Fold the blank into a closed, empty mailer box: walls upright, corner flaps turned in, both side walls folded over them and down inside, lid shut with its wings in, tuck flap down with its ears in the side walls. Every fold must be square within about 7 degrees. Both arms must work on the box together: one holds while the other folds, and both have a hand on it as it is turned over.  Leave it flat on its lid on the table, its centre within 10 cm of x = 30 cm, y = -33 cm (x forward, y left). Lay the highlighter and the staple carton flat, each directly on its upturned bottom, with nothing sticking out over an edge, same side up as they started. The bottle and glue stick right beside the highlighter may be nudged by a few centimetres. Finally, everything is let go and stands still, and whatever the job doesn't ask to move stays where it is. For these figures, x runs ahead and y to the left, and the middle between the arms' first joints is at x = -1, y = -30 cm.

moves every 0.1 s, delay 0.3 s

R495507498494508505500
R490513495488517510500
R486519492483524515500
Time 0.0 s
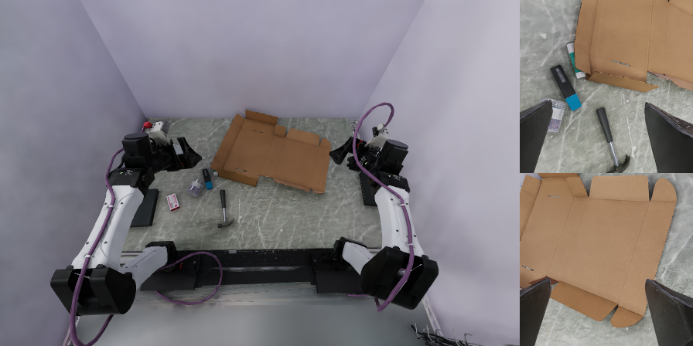C559 R580659370474541587590543506090 L443656362535550579590459486090

R486522490480530517500
R492523490479534518500
R494524490478537518500
R495523490478538518500
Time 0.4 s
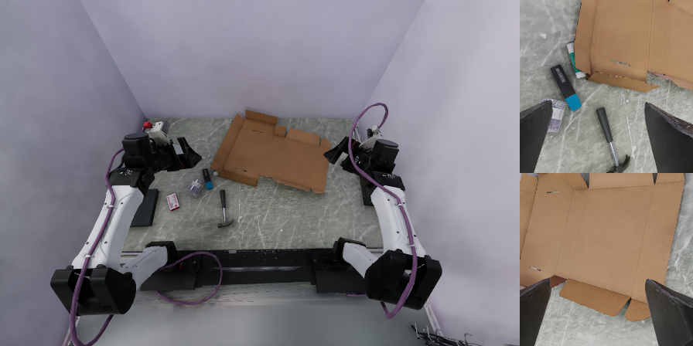C559 R574663369480550584585552490090 L443656362535550579590459486090

R495523491478538518500
R495520493478538518500
R495516494479539517500
R494515494480538517500
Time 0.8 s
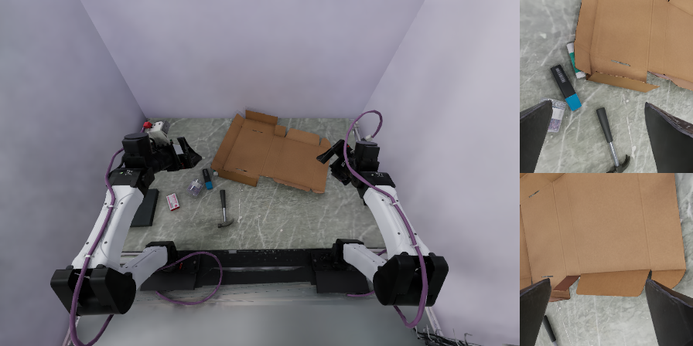C559 R569670365491565576571558459090 L443656362535550579590459486090

R493516492480538516500
R492517490479538516500
R491518490479537516500
R490518490479537516500
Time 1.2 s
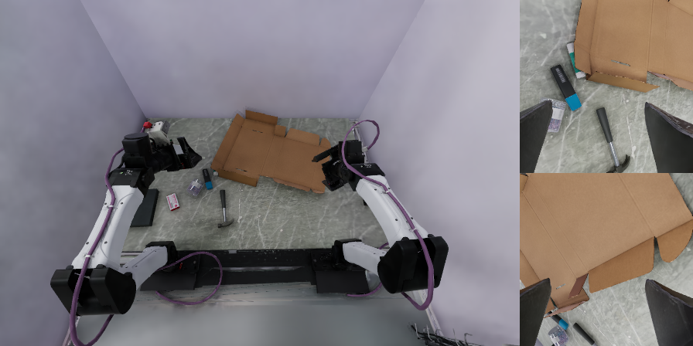C559 R564677363499580560544554429090 L443656362535550579590459486090

R490520489479537515500
R490522490479535515500
R489524492480532515500
R492527495486523511500
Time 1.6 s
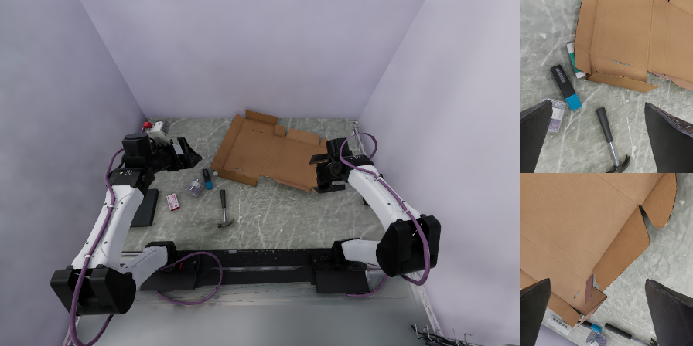C559 R559684360502592539507539408090 L443656362535550579590459486090

R495529498492515507500
R498533500496509504500
R500540501498505502500
R500539505499503501500
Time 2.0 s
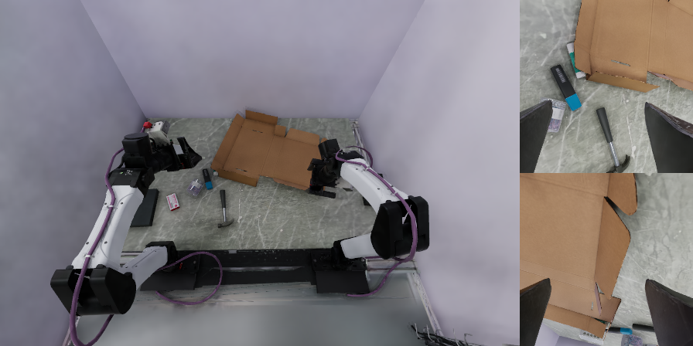C559 R557692358500597525483524405090 L443656362535550579590459486090

R500535507
R499521508502502501500
R500510507503502501500
R500503505
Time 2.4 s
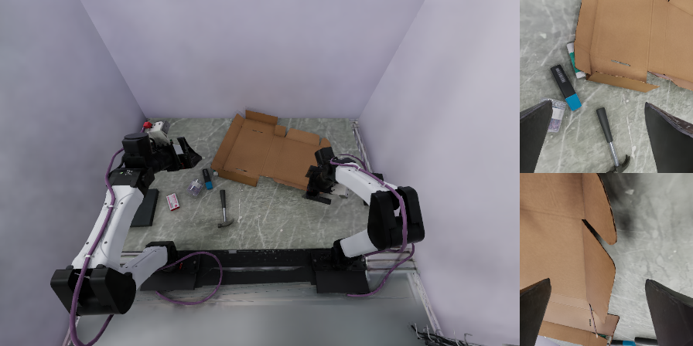C559 R556703357499598520478520404090 L443656362535550579590459486090

R501501502
R502502499
R502502497
R502502497
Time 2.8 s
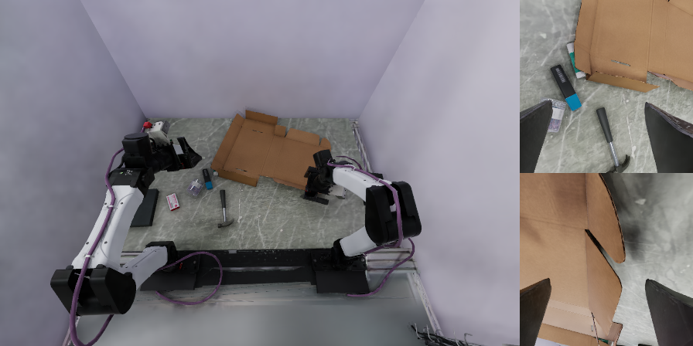C559 R556707359498597523478523405090 L443656362535550579590459486090

R502502498
R502501499
hold
hold
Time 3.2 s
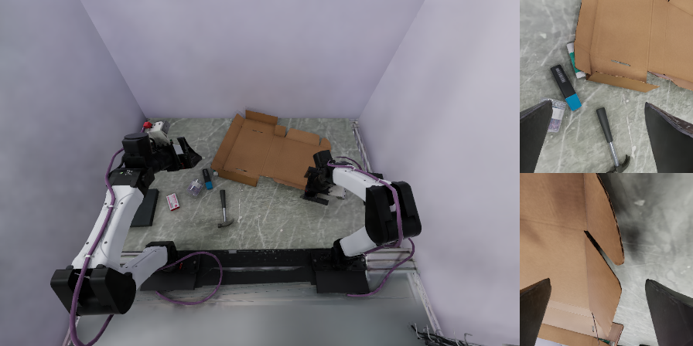C559 R556707359498597523477522405090 L443656362535550579590459486090

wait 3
R501499501499500500460
R501498502499501500460
R502498504499501500460
R501497505499501500460
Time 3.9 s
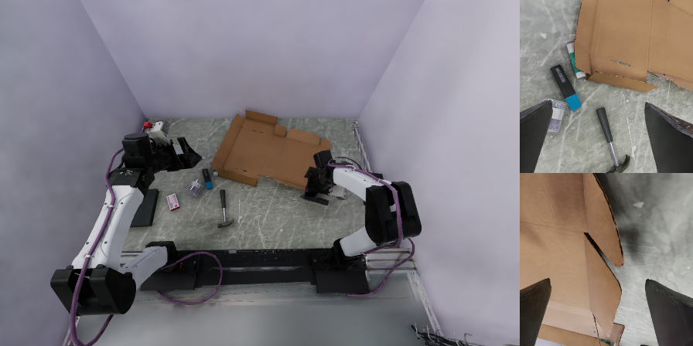C559 R556707359498597523476522405079 L443656362535550579590459486090

R502496507499501500460
R501493509500501500468
R501492511501501500488
R500496506
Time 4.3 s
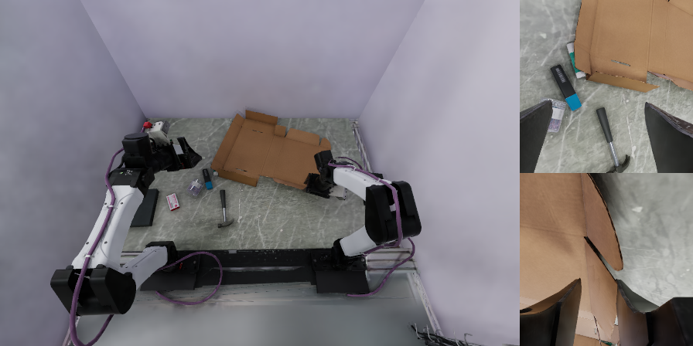C559 R557708359499597522475521405022 L443656362535550579590459486090

R514498508498494499500
R528498513499489499500
R527498513499489498500
R530498514500485498500
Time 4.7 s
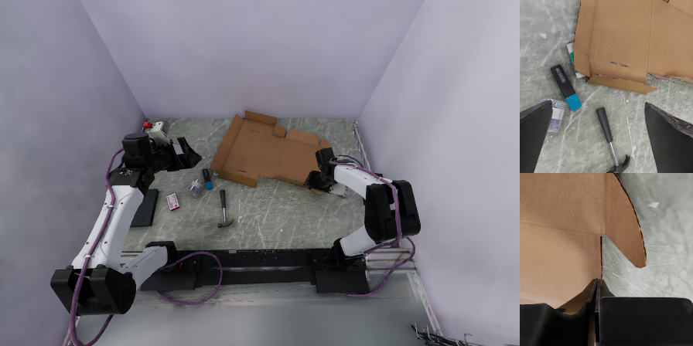C559 R558706362499597524473523406001 L443656362535550579590459486090

R528498515500480497499
R533498518500476498499
R537498520500475497500
R534499521500474497500
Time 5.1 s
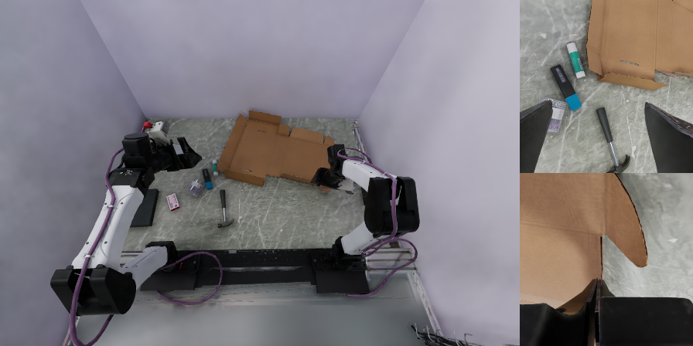C559 R567706366497597523478522405001 L443656362535550579590459486090

R531498520500474497499
R519499513499478498499
R516499511499479498499
R513498509499480498499
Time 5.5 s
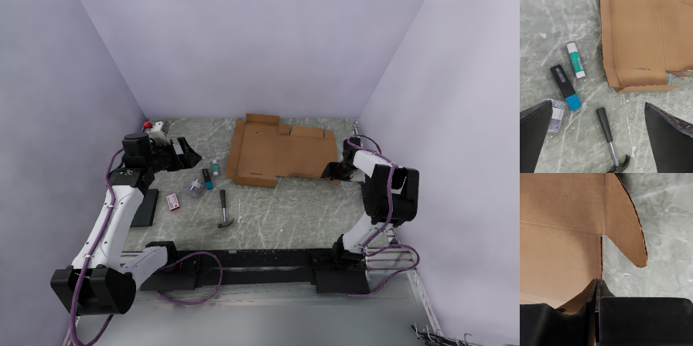C559 R579706373494597523493522403001 L443656362535550579590459486090

R514498510499481498499
R511499507499485499499
R508499506499486499499
R506499505499487499499
